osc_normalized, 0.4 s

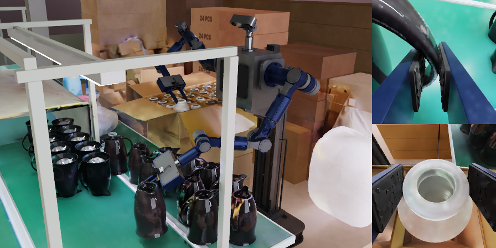R 157 -374 315, -1 80 -60, 100 1 -1, 57. L 720 198 178, 73 -39 -57, -25 -92 31, 11. Camera 1330 1418 946, -52 -78 -34, -83 56 0

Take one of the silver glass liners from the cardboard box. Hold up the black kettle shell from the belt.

[0.005, -0.002, 0.526, 0.000, 0.000, 0.000, 0.61, 0.000, 0.007, 0.399, 0.000, 0.000, 0.000, 1.00]
